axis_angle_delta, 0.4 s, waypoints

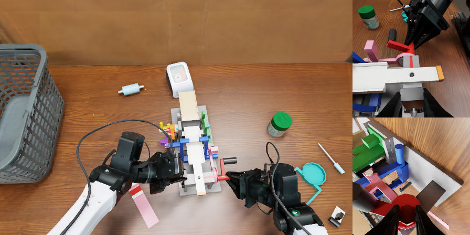R 222 -129 96, 52 63 -58, -71 -6 -70, 19. L 213 25 169, 7 -86 -50, -100 -9 1, 21. Camera 20 36 866, 48 0 -88, -2 -100 -1

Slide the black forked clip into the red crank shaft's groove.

right position: -0.6 0.4 -0.6; rotation: 0.05 0.57 0.82 1.8; gripper: 0.6
left position: 0.0 0.0 -0.9; rotation: 0.00 -0.01 -1.00 0.5; gripper: 1.1
